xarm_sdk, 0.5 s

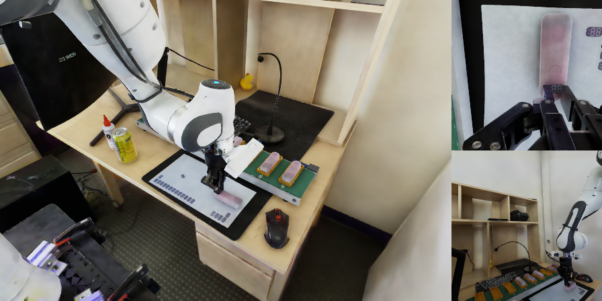R 497 -140 42, -1 0 -100, -100 -1 1, 16. Camera 86 -468 632, 62 45 -64, 58 -81 -1
arm.set_servo_cartesian([497.2, -140.3, 42.0, 179.4, 0.1, -89.4])
arm.set_gripper_position(155)

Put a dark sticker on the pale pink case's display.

arm.set_servo_cartesian([497.9, -140.3, 41.8, 179.4, -0.1, -89.6])
arm.set_gripper_position(443)
